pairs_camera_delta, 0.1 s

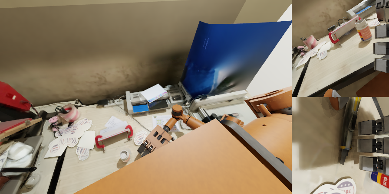R 68 391 664, 4 71 70, 100 1 -6, 52, tips -133 -51 133, -150 -109 132, -129 -138 130, -106 -163 117. L -205 556 409, -79 -30 54, 58 -64 50, 93, tips -132 48 138, -186 153 123, -160 182 121, -132 205 110. Base. Head -25 48. Camera 783, 0 -65 -76

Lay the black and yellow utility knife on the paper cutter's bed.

R: position x=+0 y=+1 z=+1 rotation rx=+0.1 ry=+0.0 rz=+0.0 grip=-1 thumb thumb_x=+0 thumb_y=+0 thumb_z=+0 index index_x=+0 index_y=+0 index_z=+0 middle middle_x=+0 middle_y=+0 middle_z=+0 ring ring_x=-1 ring_y=-1 ring_z=+0 | L: position x=+0 y=+0 z=+0 grip=-1 thumb thumb_x=+0 thumb_y=+1 thumb_z=-1 index index_x=+0 index_y=+0 index_z=+0 middle middle_x=+0 middle_y=+0 middle_z=+0 ring ring_x=+0 ring_y=+0 ring_z=+0 | base forward=+0 left=+0 turn_left=+0.0
